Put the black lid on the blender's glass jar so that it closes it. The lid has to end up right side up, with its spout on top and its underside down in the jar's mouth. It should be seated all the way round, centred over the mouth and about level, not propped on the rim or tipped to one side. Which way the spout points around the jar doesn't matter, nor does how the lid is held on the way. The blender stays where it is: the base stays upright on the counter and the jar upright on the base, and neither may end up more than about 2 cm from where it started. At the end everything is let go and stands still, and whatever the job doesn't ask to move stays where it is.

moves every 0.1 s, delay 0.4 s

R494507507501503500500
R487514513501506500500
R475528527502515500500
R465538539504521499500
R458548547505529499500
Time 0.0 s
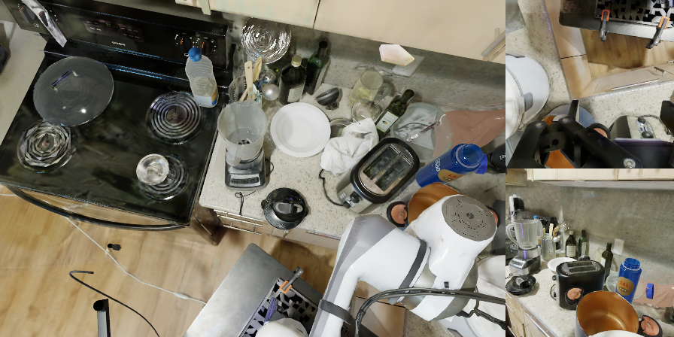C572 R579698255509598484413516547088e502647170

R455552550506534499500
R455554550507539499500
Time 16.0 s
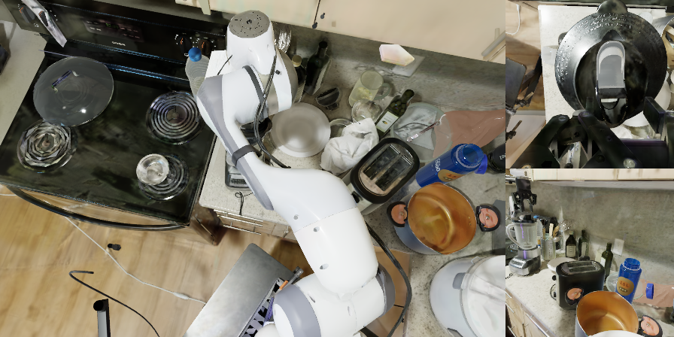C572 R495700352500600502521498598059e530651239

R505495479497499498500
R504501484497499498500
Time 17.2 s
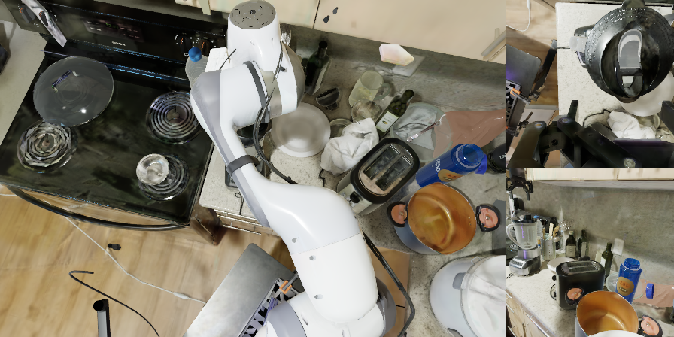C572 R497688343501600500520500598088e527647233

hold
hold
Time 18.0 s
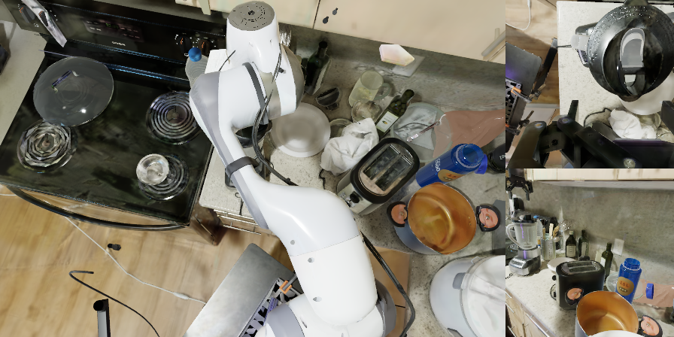C572 R497688342501600500520500598088e527647232

hold
hold
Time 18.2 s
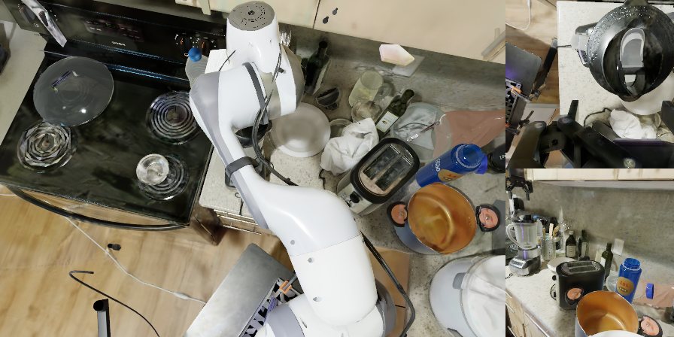C572 R497688342501600500520500598088e527647232

hold
hold
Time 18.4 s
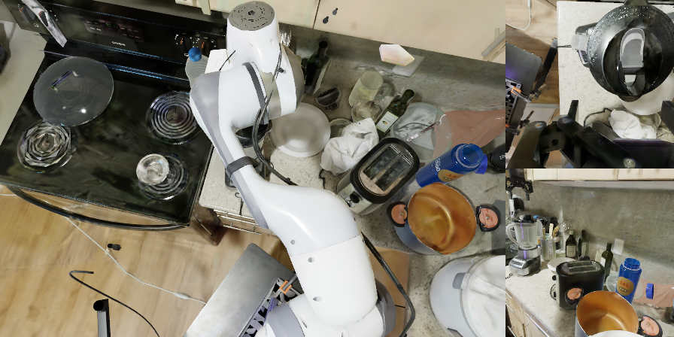C572 R497688342501600499520500598088e527647232

done
